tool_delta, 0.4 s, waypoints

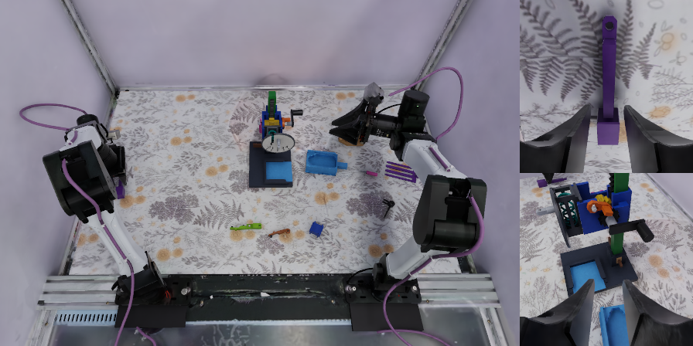R 205 722 579, -95 8 31, 31 0 95, 29. L -453 931 527, -4 99 17, 98 1 19, 33. Camera 958, 0 86 51, 100 0 0

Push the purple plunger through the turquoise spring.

R500500500500500500501 L502501511499501500499
